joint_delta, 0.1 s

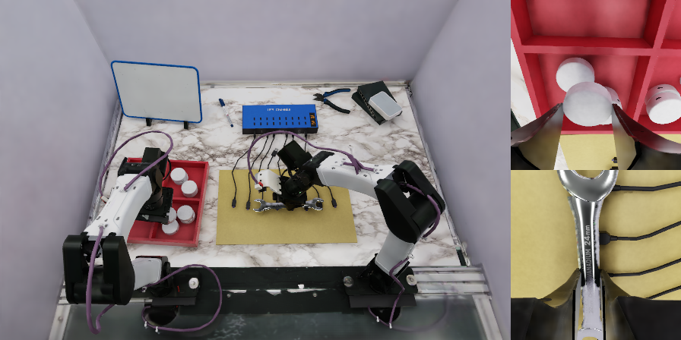R joints 39 101 60 -34 -21 -47, 233 -61 40, -4 43 -90, 100 1 -4, 19. L joints -3 72 46 -63 -14 -90, 188 307 83, 2 26 -97, 100 -4 1, 48. Camera -162 41 962, 49 0 -87, -1 -100 0

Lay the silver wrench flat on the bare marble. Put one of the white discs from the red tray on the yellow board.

R439411477496524591486 L344480524485510648488
